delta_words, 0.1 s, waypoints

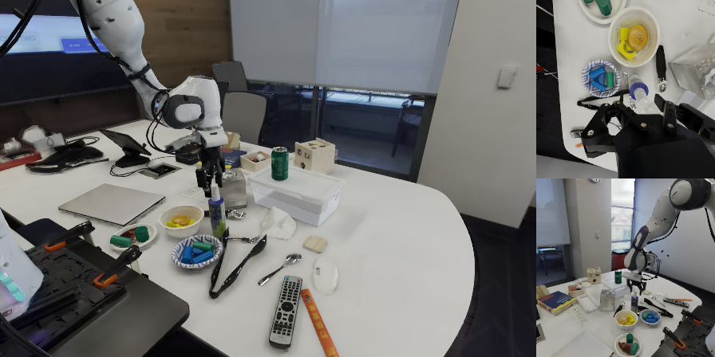R -180 439 829, 0 100 -2, 30 2 95, 70. Camera 614, -1 43 90, 100 2 0

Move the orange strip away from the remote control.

R right 20 up 62 near 28 tipaway 0 close 1
